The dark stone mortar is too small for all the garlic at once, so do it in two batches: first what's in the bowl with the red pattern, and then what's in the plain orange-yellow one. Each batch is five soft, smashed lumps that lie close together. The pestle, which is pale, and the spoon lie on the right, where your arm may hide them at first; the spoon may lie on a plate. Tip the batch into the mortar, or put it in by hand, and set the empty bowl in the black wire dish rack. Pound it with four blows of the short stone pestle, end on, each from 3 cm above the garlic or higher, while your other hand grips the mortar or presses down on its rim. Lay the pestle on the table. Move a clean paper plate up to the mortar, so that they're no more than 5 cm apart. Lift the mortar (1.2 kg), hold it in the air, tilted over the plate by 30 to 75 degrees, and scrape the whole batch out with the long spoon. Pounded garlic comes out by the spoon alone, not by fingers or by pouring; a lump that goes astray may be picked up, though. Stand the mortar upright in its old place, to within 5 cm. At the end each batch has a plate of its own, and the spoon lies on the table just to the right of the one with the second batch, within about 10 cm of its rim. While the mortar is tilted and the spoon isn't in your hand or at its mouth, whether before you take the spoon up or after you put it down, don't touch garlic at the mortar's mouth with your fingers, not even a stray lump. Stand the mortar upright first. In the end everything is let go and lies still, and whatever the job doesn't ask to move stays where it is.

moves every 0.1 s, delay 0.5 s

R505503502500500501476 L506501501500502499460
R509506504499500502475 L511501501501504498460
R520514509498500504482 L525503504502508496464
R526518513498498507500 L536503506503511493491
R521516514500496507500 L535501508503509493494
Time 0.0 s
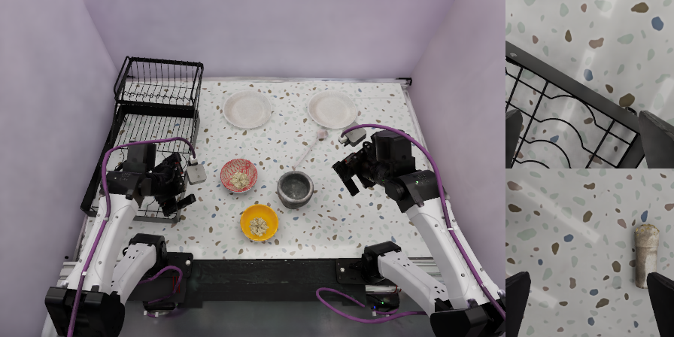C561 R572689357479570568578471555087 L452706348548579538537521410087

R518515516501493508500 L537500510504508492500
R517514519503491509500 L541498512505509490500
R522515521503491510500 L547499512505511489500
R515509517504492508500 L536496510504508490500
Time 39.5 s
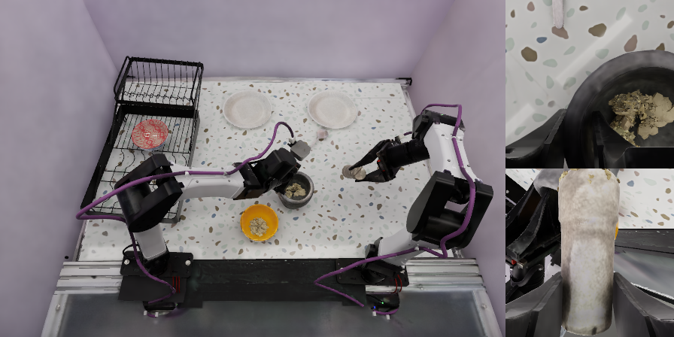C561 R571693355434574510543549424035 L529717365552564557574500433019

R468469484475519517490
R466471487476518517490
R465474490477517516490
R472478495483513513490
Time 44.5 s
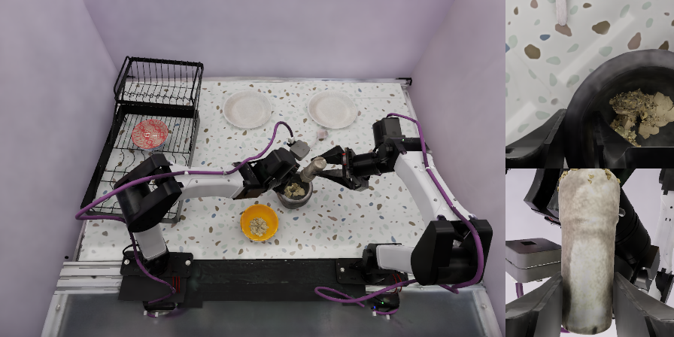C561 R541684351415553509496510401035 L528717365551564557574501433019

R496541512503502496490
R496540515505502496490
R502510511504502496490
R509479506503503495490
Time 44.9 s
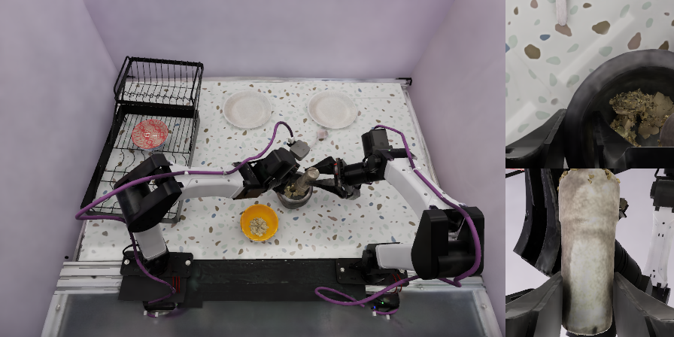C561 R538696350415552505497506400035 L528717365551564557574501433019

R516453506504503493490
R520433502504502494490
R521437495503502495490
R519451483498501495490
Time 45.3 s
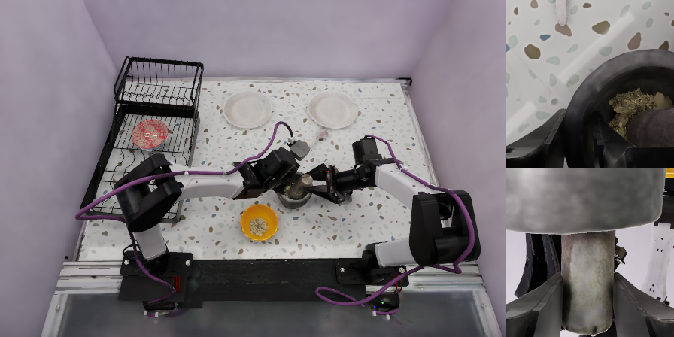C561 R536705351414551504498505400035 L528717365551564557574501433019

R509491481494499495490
R501520487494499496490
R495541496496499496490
R496541501497500496490
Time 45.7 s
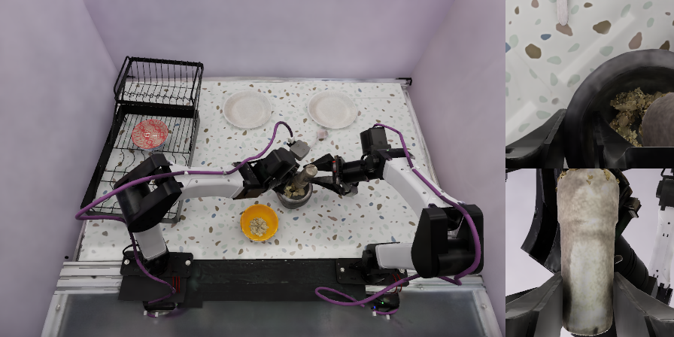C561 R538690353414551509496511401035 L528717365551564557575501433019

R494542506500501496490
R495543512502502496490
R494552512502502496490
R496544512501502496490
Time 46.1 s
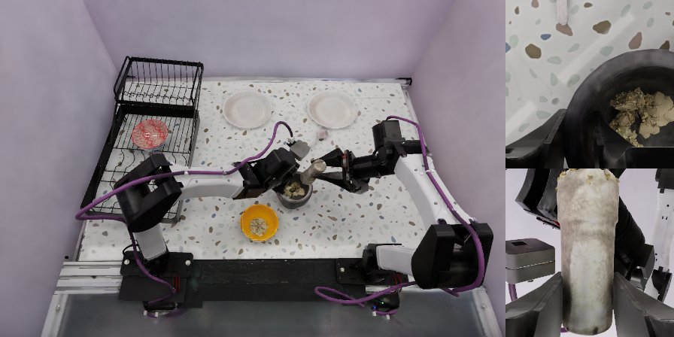C561 R541684350415552508496509401035 L528717365551564557575501433019

R496544514503503496490
R496544514505503496490
R497536511504502495490
R504502508503502495490
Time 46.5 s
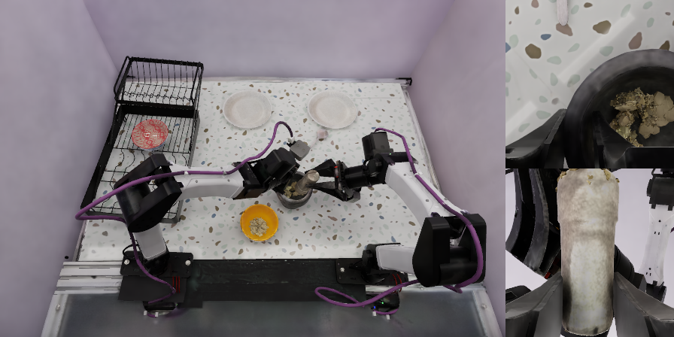C561 R538695348415552505497506400035 L528717365551564557575501433019

R512475507503504491490
R519452503502504491490
R522433501503503493490
R522438499501502494490
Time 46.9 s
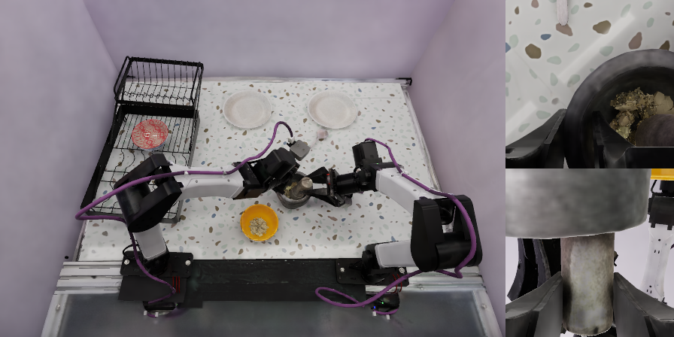C561 R536706349413550504498505400035 L528717365551564557575501433019

R518452494497500494490
R508492492494499495490
R500521494494499496490
R495544499495500496490
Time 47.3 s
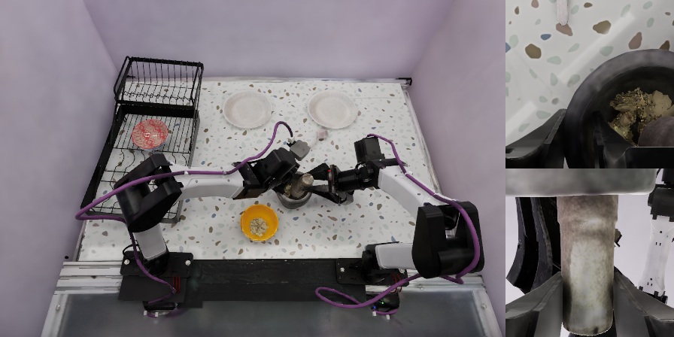C561 R537697350414551507497509400035 L528717365551564557575501433019

R496543502496500496490
R495543508499501496490
R495544512502502496490
R493551512503502496490
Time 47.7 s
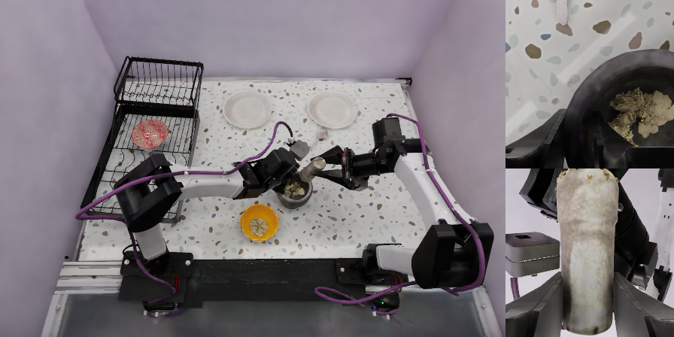C561 R540682351415552509496511401035 L528717365551564557575501433019

R495544511502502496490
R496543514503503495490
R496543516505503496490
R497538513505503495490
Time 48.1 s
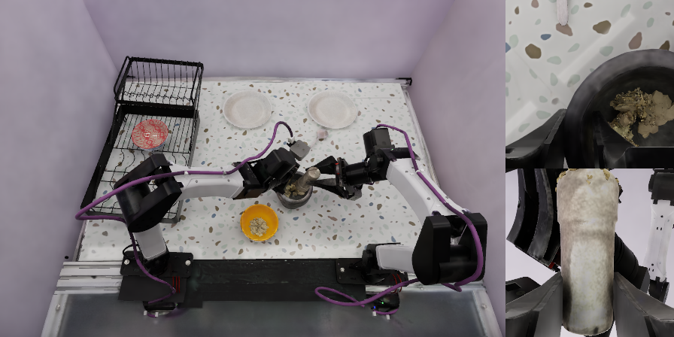C561 R538692349415552505497506400035 L528717365551564557575501433019

R504504509504502495490
R512476507504504492490
R519455505503504490490
R522435501503503492490
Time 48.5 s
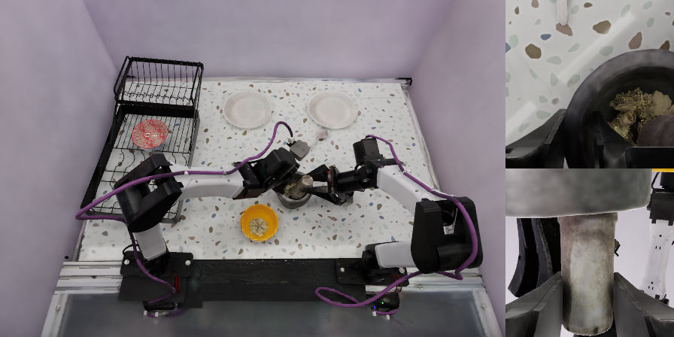C561 R536704350414552504498505400035 L528717365551564557575501433019

R522440498501502494490
R519455491497500494490
R513480488494499494490
R508494490494499495490
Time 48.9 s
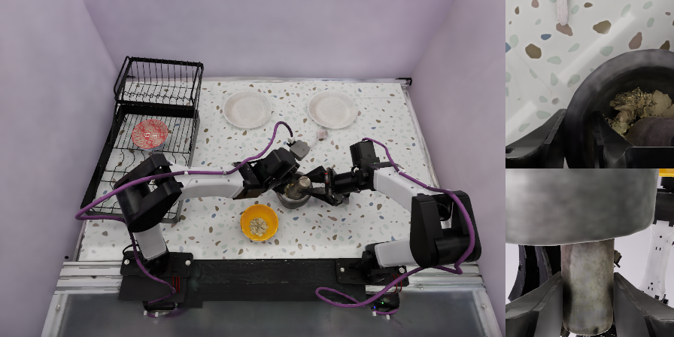C561 R535703350413550505498505400035 L528717365551564557575501433019

R506502494496500496490
R506503498498500496490
R505502501500500496490
R505502502501501496490
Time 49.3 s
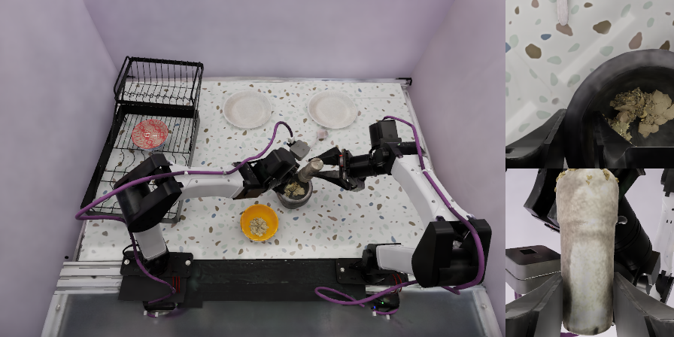C561 R540682351415551509496511401035 L528717365551564557575501433019

R505502503501501496490
R504502503501501497490
R503502503
R501502502
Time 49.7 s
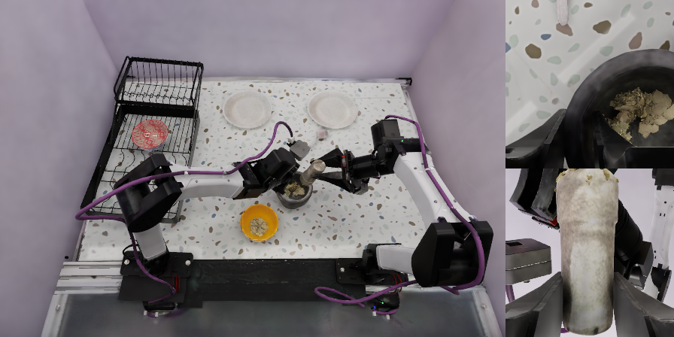C561 R540682349415552507497507400035 L528717365551564557575501433019

hold
hold
hold
hold
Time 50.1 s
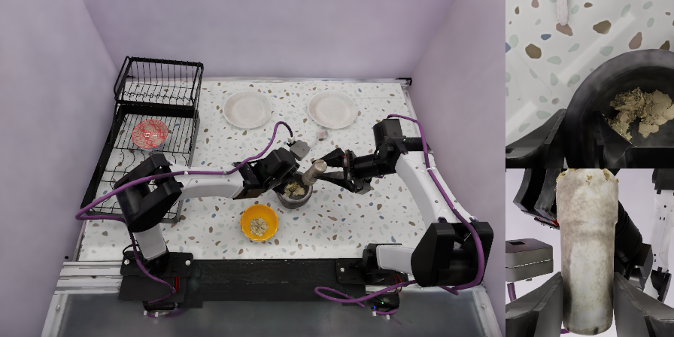C561 R542682350416554508496508400035 L528717365551564557575501433019

R505498498
R510497496
R520497494501499498490
R527497491501498497490
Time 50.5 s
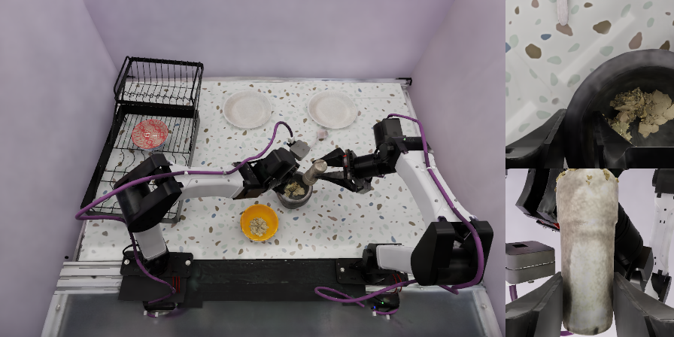C561 R542682350417555508496508400035 L528717365551564557575501433019

R530501490502495492490
R530506489503493489490
R523512493504491484490
R519517497505490480490
R516521502506490477490
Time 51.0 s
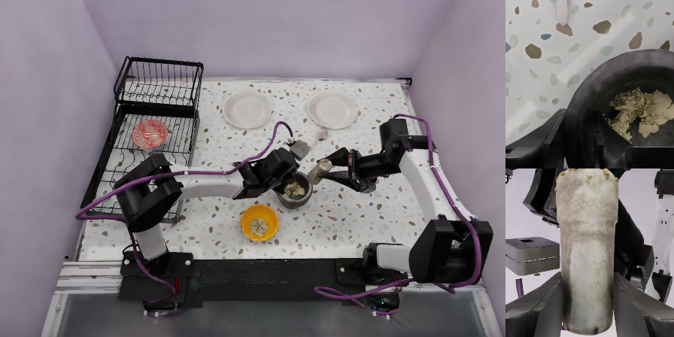C561 R546682350418556510495510401035 L528717365551564557575501433019

R515524507506490475490
R516527510506491474490
R515528514508491473490
R517528517509491472490
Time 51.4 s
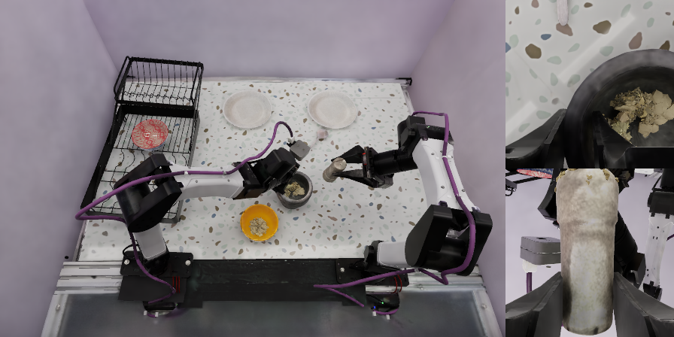C561 R555682352424564511499516401035 L528717365551564557575501433019

R519527519510491472490
R520526521511492471490
R521526522512492471490
R521525523513492470490
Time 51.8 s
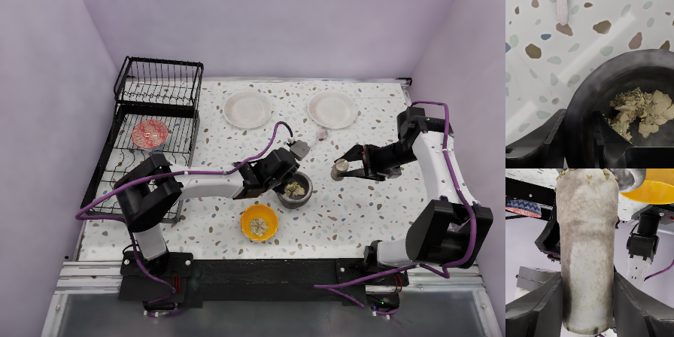C561 R560688354438578510511521403035 L528717365551564557575501433019

R522525525513492470490
R523525526513493470490
R524525527513493470490
R525526527513493469490
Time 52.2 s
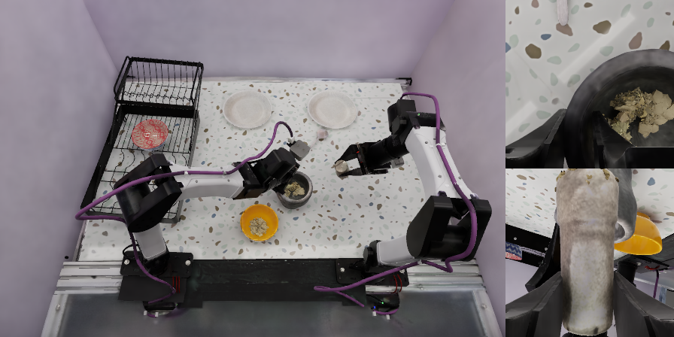C561 R564695358457590511525523406035 L528717365551564557575501433019

R526528526513493469490
R527530525512493468490
R528530524512494468490
R528527526513494467490
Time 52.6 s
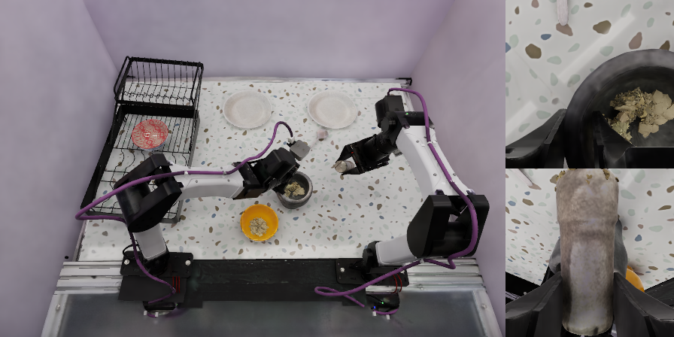C561 R567700363478596517539525411035 L528717365551564557575501433019

R528525528515494467490
R529523529516494467490
R530522530516494466490
R531520531517495466490
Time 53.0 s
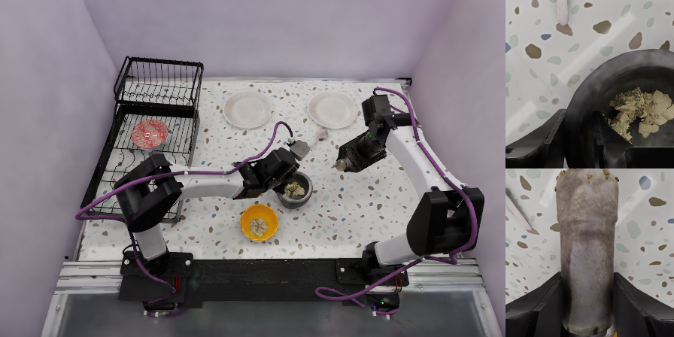C561 R571706369499597525552522418035 L528717365551564557575501433019

R531517532517495466490
R529516530517496469490
R528515528517497471490
R525514524516499475490
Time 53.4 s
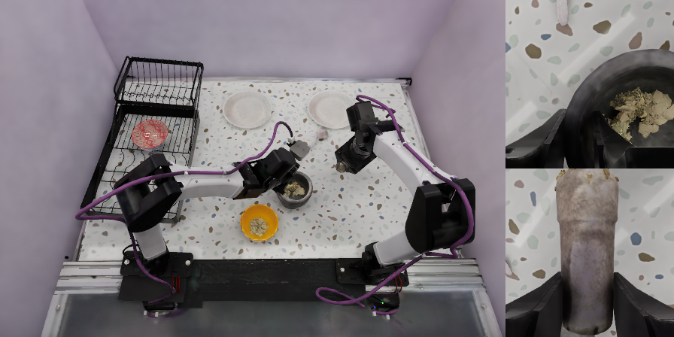C561 R575714373518592534564515425035 L528717365551564557575501433019

R522511521515500479490
R519507518514502482490
R516503515512503486490
R515501512511504488490
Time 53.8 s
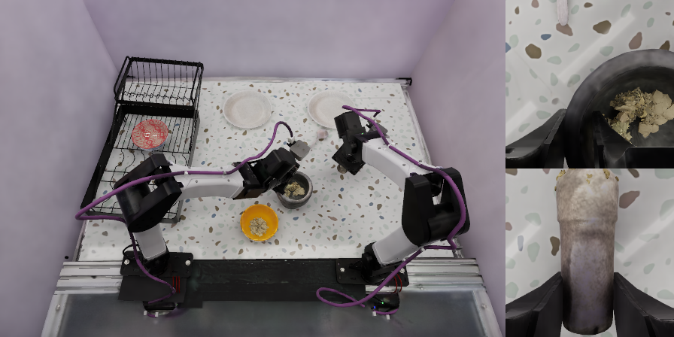C561 R579723379534584543573506432035 L528717365551564557575501433019

R514501509510504489490
R514502506509504490490
R514503504508505490490
R514503504507505490490
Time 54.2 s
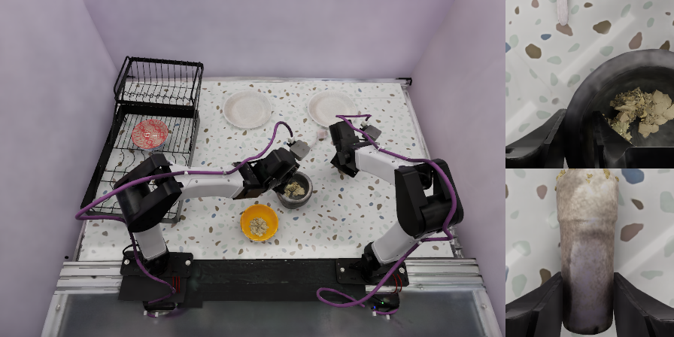C561 R582730382541577550577500436035 L528717365551564557575501433019

R513501503507505490490
R513501501506504491490
R513500499505504491490
R513500497504504491490
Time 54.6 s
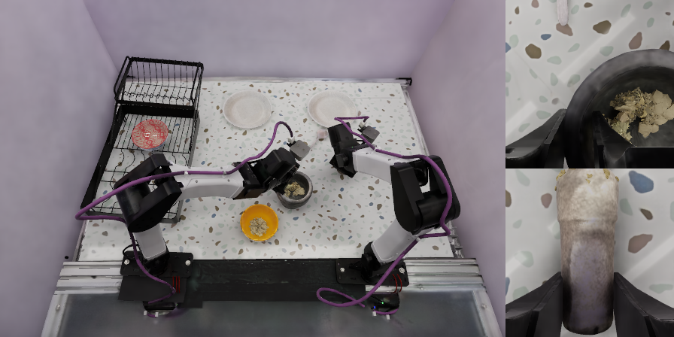C561 R582732383541575552577501436035 L528717365551564557575501433019

R513500497504504491490
R513500497504504492490
R512500497503504492490
R511499497502504493490
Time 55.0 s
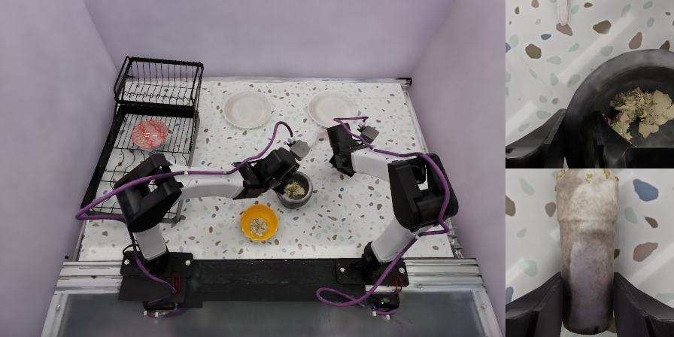C561 R582732385542573553577502436035 L528717365551564557575501433019

R510499496501503494490
R509499496500503495490
R507500497499502497490
R504500498
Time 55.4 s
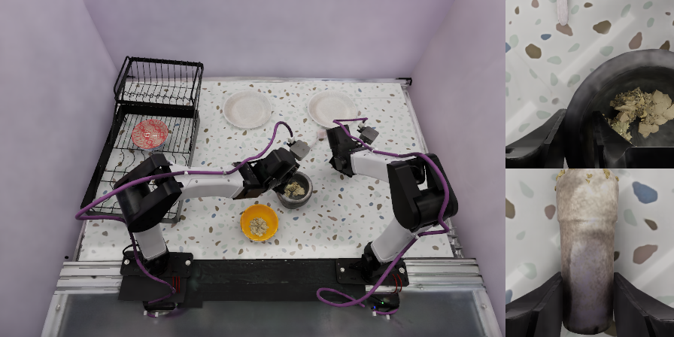C561 R583733385544571555576503436035 L528717365551564557575501433019

R502500499
hold
hold
hold
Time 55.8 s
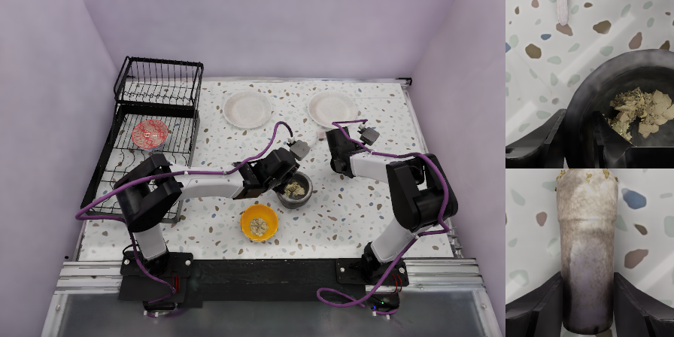C561 R584732385548568555575500434035 L528717365551564557575501433019

R500500499499500500518
R500500499499500500518
R499500499499500500518
R498500501
R497499503
R497499503
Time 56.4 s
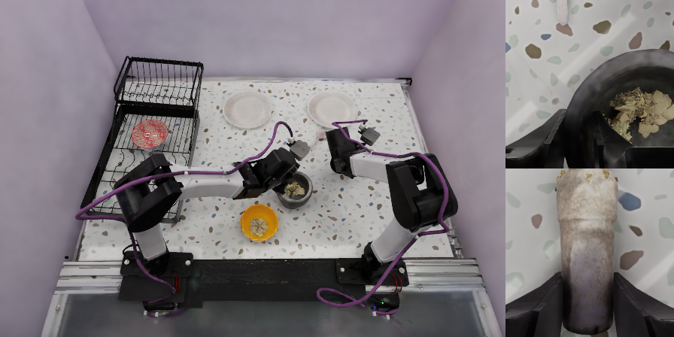C561 R585732385549568555575499434035 L528717365551564557575501433019

R496499504
R496495504
R497491504
R497479503
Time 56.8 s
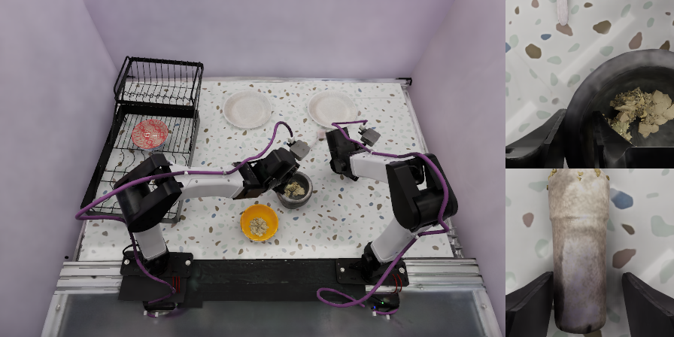C561 R586733384551568553574497433052 L528717365551564557575501433019

R498469502
R495458505502498503500
R492451508503497505500
R484453513502494508500
R478458516500491510500
R471469520499487513500
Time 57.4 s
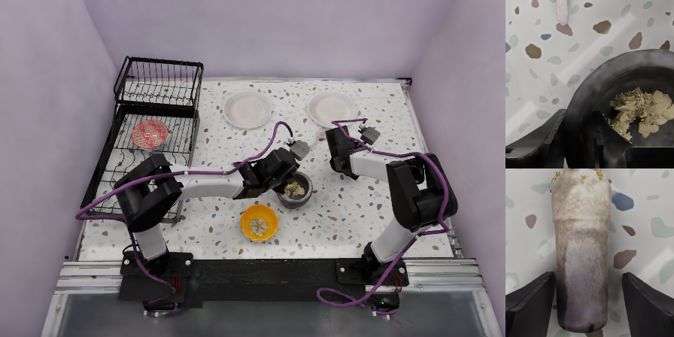C561 R586731384551568553574496433052 L528717365551564557575501433019

R467477524499485515500
R470486521499486514500
R469494524498485515500
R467498526498485515500
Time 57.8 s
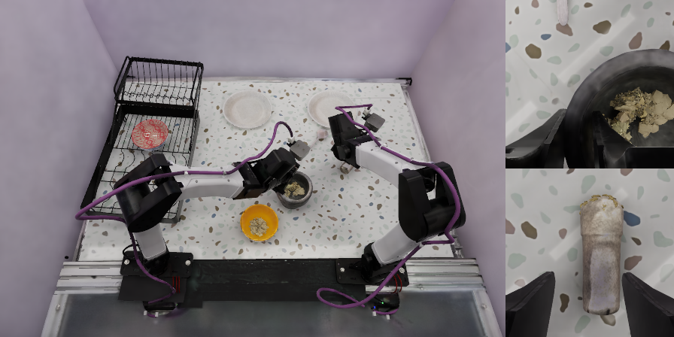C561 R583717389547567557576502435052 L528717365551564557575501433019

R467497527499485515500
R464496530501484516500
R463495532502484518500
R465495532503485517500
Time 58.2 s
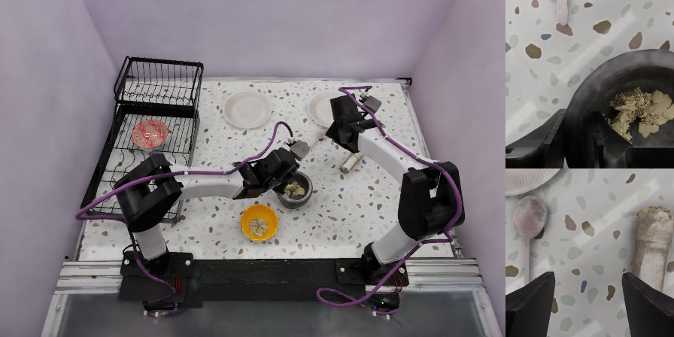C561 R575709397533571562582512444052 L528717365551564557575501433019

R463494536504484518500
R460492538505484519500
R463490537506485518500
R462489538506484519500
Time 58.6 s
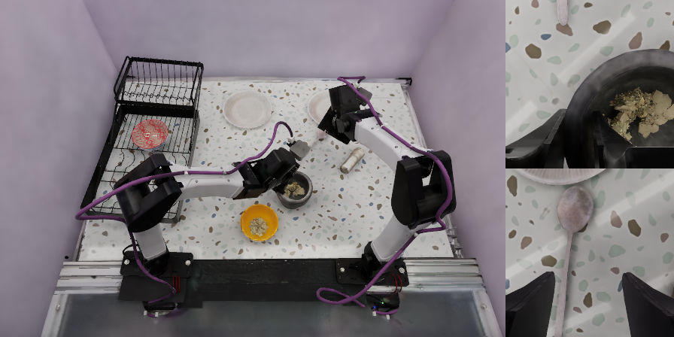C561 R567710404516576563586521453052 L528717365551564557575501433019

R461488538506483519500
R463487537507484518500
R462488537507484519500
R461490536507483519500
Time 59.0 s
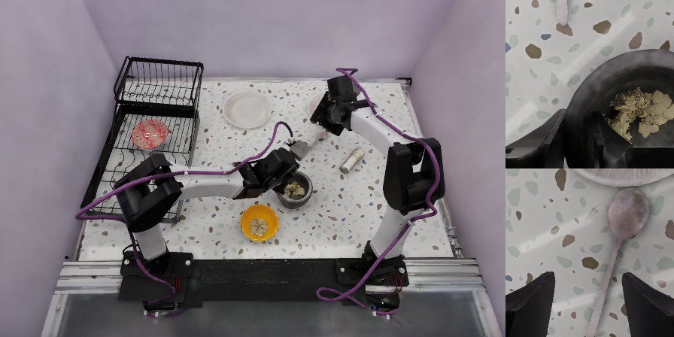C561 R558712413498578562587532463052 L528717365551564557575501433019

R463489534507484518500
R463492535507484519500
R463493533507484519500
R465492533507484519500
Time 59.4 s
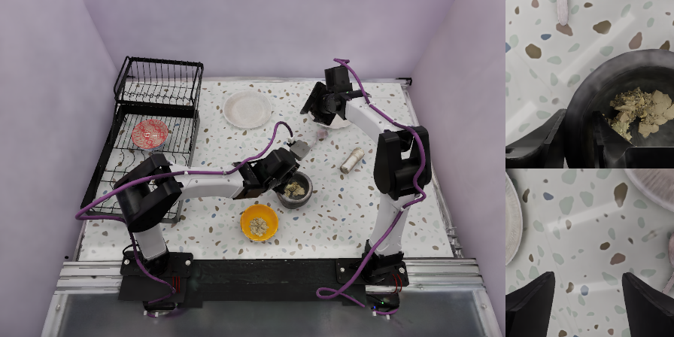C561 R549712423480576562585545473052 L528717365551564557575501433019

R474490523506488515500
R478490518506489513500
R480488516506490512500
R480487519507490513500
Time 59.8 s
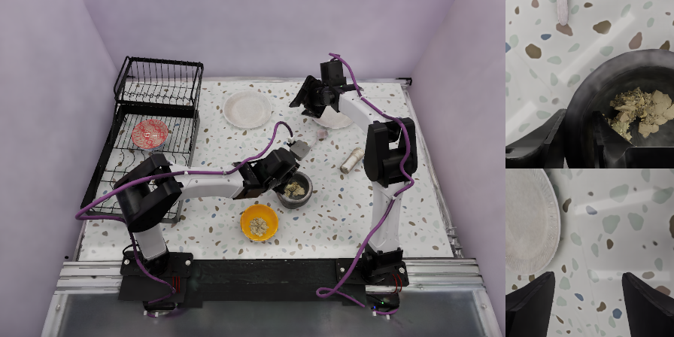C561 R540715432463572559581556483052 L528717365551564557575501433019

R482491517506491512500
R485493512505492511500
R487490511505493510500
R488487511505494509500
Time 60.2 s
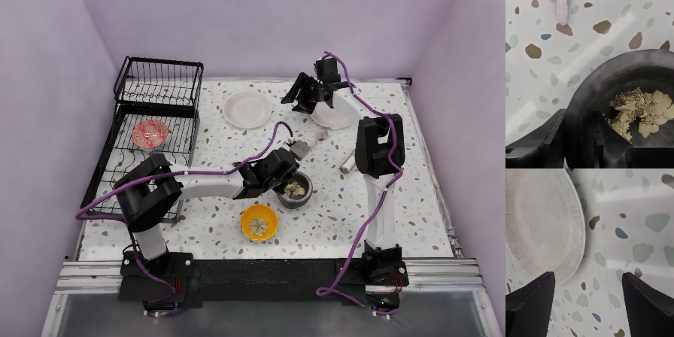C561 R533717438450567556576565490052 L528717365551564557575501433019

R488485512506494509500
R489487512505494509500
R490489509504494508500
R492489506503495507500
